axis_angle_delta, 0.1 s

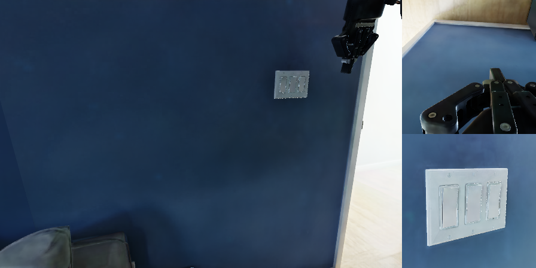R 449 -55 432, 21 -15 -97, 26 96 -9, 0. Camera 182 572 397, 84 -50 -23, -52 -85 -4

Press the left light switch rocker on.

position: 3.3 -2.0 0.2; rotation: -0.23 -0.97 0.02 5.8; gripper: 0.0
